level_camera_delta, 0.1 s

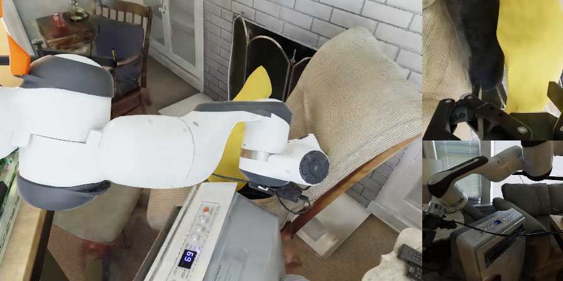R 170 659 650, -10 64 76, -93 -32 15, 84. Camera 898, 0 68 73, 100 0 0

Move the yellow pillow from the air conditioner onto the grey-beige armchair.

R498500497499499500500
